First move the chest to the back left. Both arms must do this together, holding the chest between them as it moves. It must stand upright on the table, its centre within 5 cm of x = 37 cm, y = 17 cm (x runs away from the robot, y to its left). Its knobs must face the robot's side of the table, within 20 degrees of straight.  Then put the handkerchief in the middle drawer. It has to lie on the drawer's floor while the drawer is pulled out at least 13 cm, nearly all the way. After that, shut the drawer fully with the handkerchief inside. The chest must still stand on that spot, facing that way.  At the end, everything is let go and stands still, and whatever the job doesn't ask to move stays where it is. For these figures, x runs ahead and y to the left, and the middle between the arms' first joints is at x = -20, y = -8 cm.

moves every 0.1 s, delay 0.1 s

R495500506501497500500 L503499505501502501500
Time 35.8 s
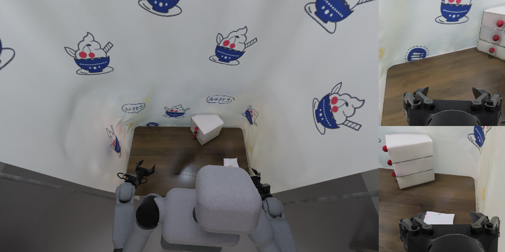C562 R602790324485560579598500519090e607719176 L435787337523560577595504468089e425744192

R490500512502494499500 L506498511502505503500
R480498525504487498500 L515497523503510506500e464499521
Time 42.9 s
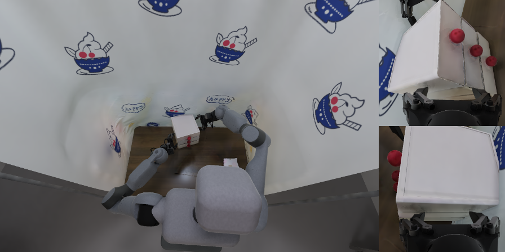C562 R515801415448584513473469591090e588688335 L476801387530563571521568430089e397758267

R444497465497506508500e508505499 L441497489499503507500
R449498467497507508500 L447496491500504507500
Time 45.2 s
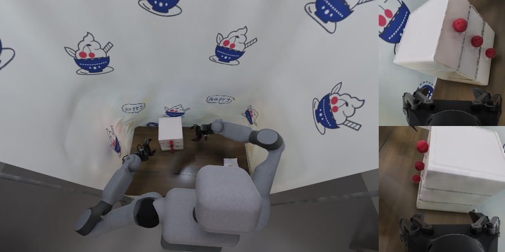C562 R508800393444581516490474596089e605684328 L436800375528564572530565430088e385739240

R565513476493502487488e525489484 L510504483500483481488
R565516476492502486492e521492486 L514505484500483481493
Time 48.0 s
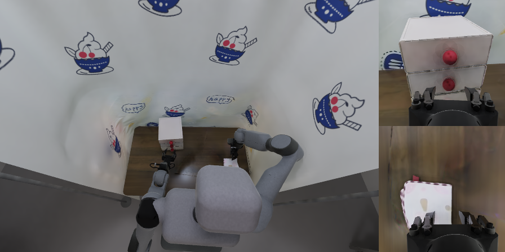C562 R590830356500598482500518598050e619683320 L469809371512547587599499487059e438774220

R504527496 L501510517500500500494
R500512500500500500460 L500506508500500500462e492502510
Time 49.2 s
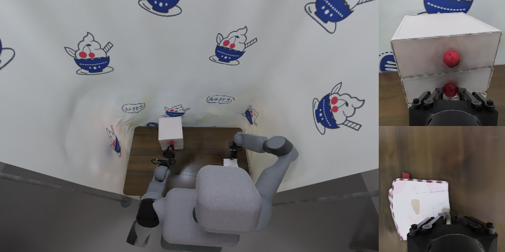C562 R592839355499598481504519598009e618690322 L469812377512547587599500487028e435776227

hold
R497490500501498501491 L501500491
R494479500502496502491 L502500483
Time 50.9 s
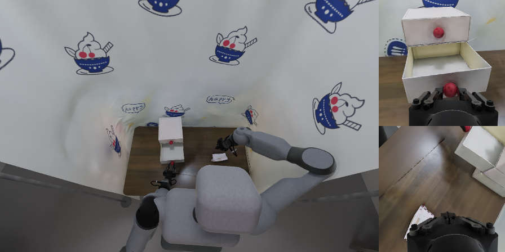C562 R550781357469595510444473578000e632661296 L472812342512547587599500486028e428753198

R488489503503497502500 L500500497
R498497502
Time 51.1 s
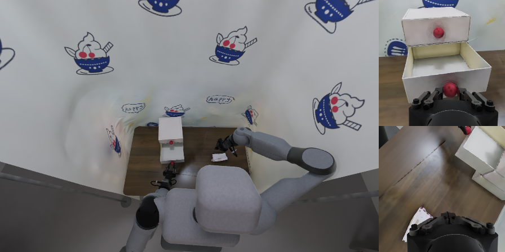C562 R548780357467594510442471576000e632661296 L472812342512547587599500486028e428753198

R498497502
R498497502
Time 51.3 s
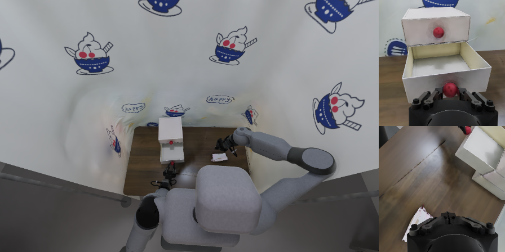C562 R548780357467594510442471576000e632661296 L472812342512547587599500486028e428753198

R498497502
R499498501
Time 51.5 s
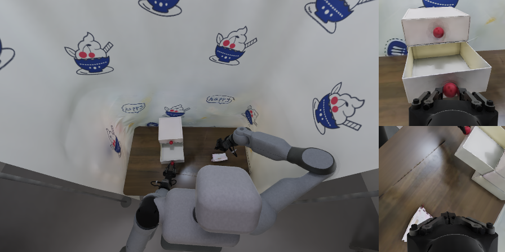C562 R548780357467594511442471576000e632661296 L472812342512547587599500486028e428753198

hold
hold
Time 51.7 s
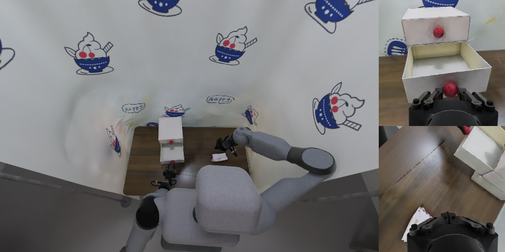C562 R548780357467594511442471576000e632661296 L472812341512547587599500486028e428753198

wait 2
R506509500498502502514
R512519500497504504508
R526540499494510507517
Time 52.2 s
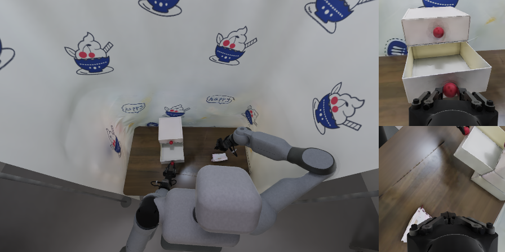C562 R549781357466593510443471577005e632662296 L472812341512547587599500486028e428753198

R534555498491513509511
R541564496489515510522
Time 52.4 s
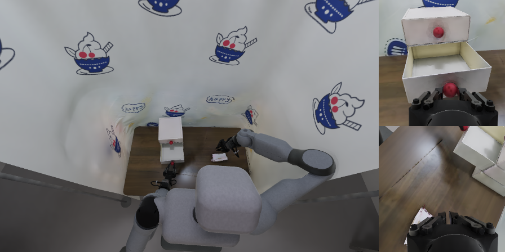C562 R553789357461592509450470581013e636668295 L472812341512547587599500486028e428753198

R542565496489516510516
R542565496488516510524
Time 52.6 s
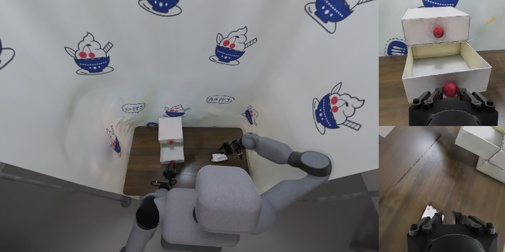C562 R560801357454589507460472588025e639675295 L472812341512547587599500486028e428753198

R542565496489515509517
R535552497492512506516e505535503
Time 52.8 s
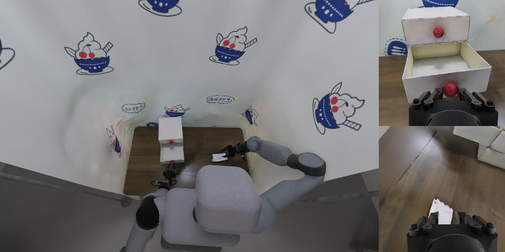C562 R567812357448585506472476593039e641683295 L472812341512547587599500486028e428753198

R526538495494508504508e503527502
R511518498497504502500
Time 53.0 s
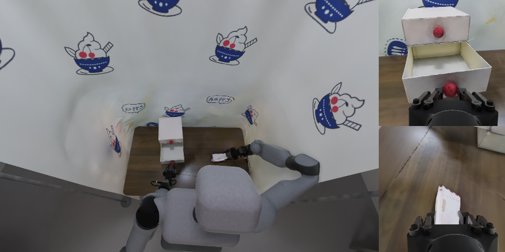C562 R573821356445583506479480596048e641689296 L472812341512547587599500486028e428753198

R506508498
hold
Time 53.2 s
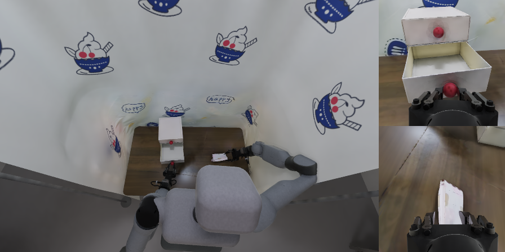C562 R575824355444583505482481597051e641691296 L472812341512547587599500486028e428753198

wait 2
R497508499
R493515499
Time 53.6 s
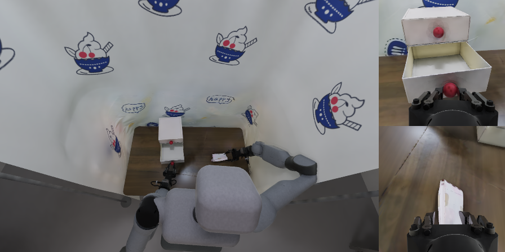C562 R575825355444583506482481597051e641692297 L472812341512547587599500486028e428753198

R487525496499500500500
R484531496498500500500
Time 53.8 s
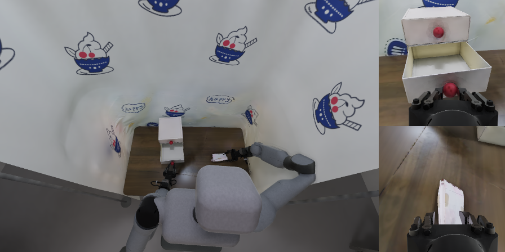C562 R574828356444583506483481597051e640693299 L472812341512547587599500487028e428753198

R486526496
R489518497
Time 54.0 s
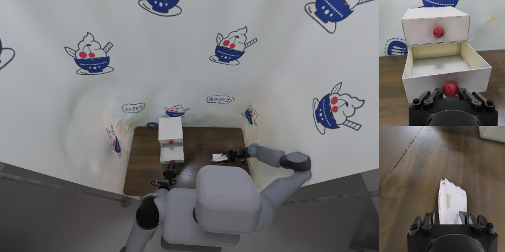C562 R571834355444583505483482597051e638696302 L472812341512547587599500487028e428753198

R494508499500500500460
R498504499500500500460
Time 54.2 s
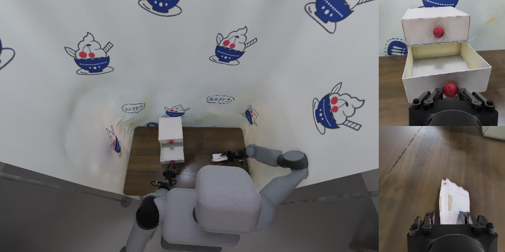C562 R569836355444583505483482597046e637698304 L472812341512547587599500487028e428753198

R501502499500500500460
R501502498500500500477
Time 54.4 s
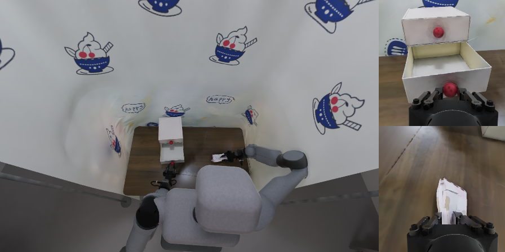C562 R568836355444582505483482597020e636698305 L472812341512547587599500487028e428753198

R502503498500500500483
R502503498499500500486
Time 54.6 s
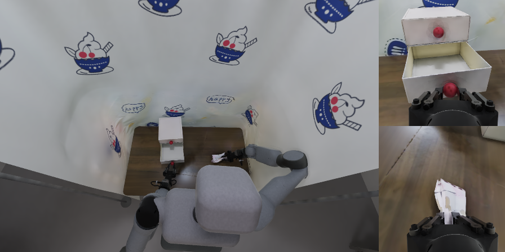C562 R568836355443582506483482597014e636698305 L472812341512547587599500487028e428753198

R502502498499500500487
R502502499500500499487
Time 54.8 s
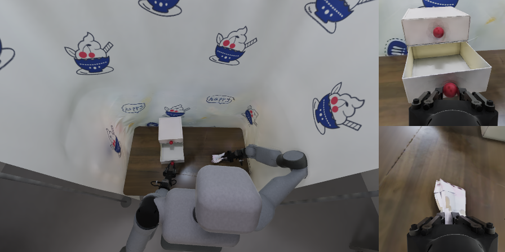C562 R568836355443582506483482597013e636698305 L472812341512547587599500487028e428753198

R501501499
hold
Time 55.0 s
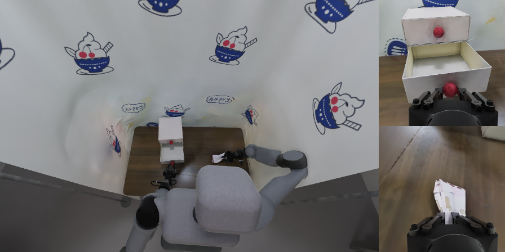C562 R568837355443582506483482597013e636698305 L472812341512547587599500487028e428753198

hold
hold
